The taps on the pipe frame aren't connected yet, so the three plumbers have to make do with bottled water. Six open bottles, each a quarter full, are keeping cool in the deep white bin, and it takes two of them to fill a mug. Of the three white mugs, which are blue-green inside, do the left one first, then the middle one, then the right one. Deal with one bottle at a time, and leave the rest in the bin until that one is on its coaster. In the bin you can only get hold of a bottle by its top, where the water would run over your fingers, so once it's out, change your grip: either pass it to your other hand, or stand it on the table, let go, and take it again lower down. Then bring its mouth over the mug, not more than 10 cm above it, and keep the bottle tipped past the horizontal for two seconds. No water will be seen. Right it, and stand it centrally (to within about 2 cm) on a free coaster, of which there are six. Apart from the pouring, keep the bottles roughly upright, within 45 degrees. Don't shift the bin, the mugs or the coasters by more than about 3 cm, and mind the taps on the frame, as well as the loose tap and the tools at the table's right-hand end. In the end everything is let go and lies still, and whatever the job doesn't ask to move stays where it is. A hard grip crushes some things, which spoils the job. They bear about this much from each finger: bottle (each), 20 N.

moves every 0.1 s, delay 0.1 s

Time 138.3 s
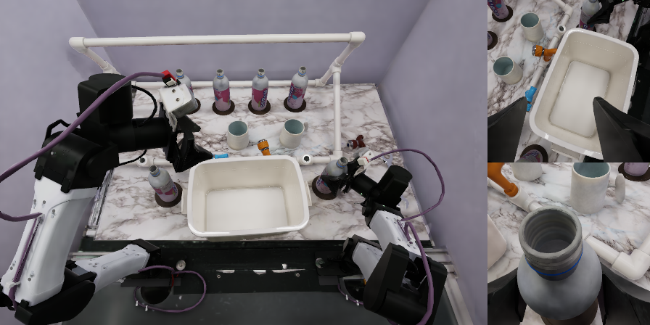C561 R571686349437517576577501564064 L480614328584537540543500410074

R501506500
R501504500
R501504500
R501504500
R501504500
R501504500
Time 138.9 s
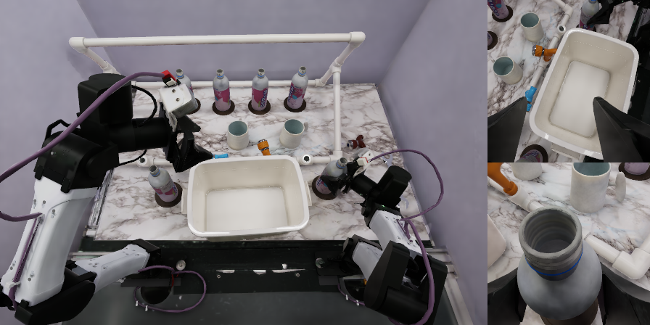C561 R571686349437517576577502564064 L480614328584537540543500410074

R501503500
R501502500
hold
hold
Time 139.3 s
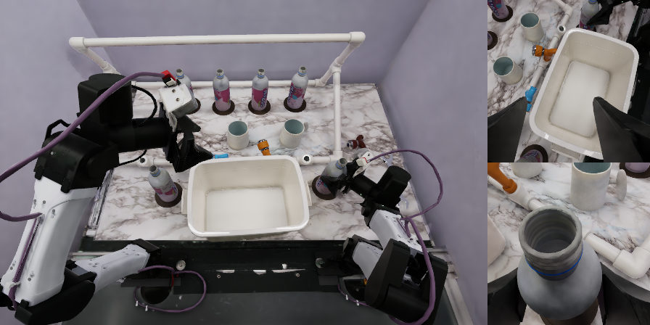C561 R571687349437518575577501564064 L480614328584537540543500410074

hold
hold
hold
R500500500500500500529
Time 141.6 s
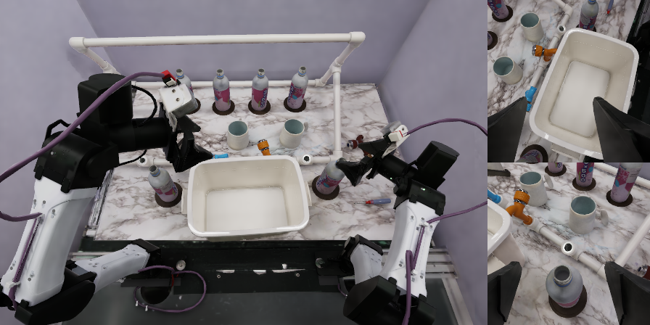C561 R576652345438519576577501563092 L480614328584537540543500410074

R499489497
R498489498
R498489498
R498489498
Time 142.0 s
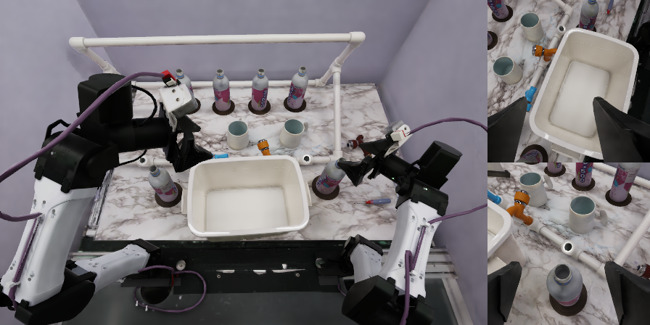C561 R576652345438519576578502563092 L480614328584537540543500410074

R498489498
R498490499
R498494499
R499498499
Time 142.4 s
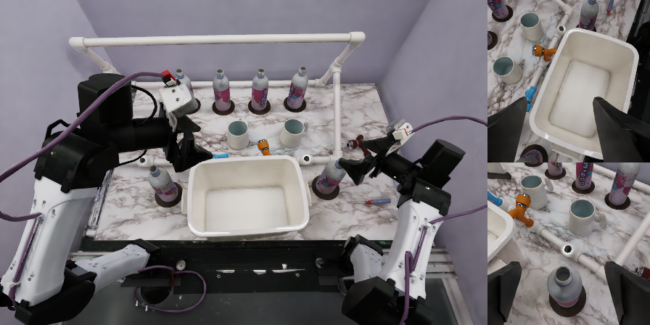C561 R576650345437518576577501563092 L480614328584537540543500410074

hold
hold
hold
hold
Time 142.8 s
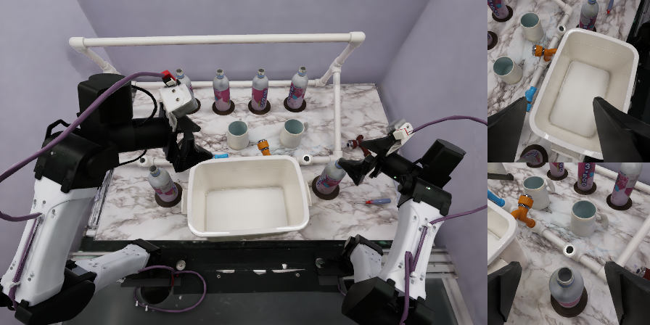C561 R576650345437518575577502564092 L480614328584537540543500410074

hold
hold
hold
hold
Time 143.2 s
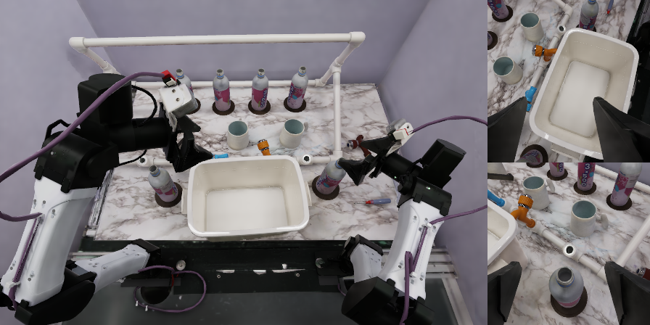C561 R576650345437518575577501564092 L480614328584537540543500410074

hold
hold
hold
hold
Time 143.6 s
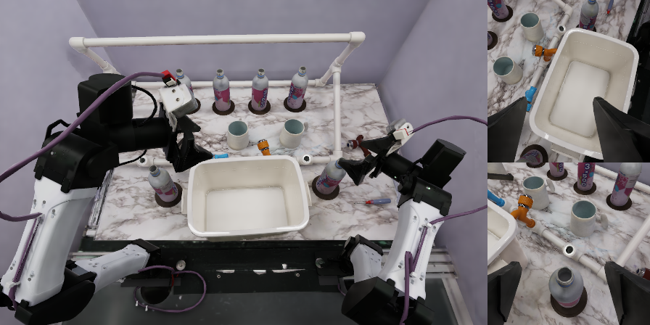C561 R576649345437518575577501564092 L480614328584537540543500410074

hold
hold
hold
hold
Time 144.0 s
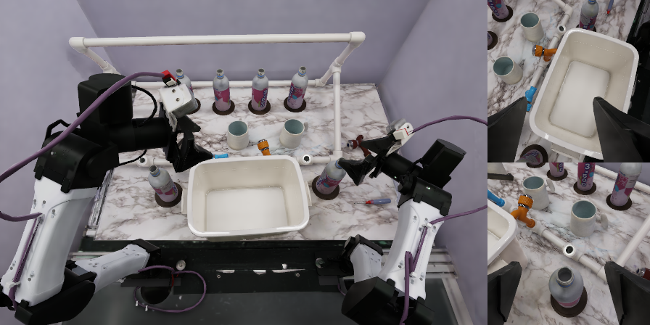C561 R576649345437518575577501564092 L480614328584537540543500410074

done
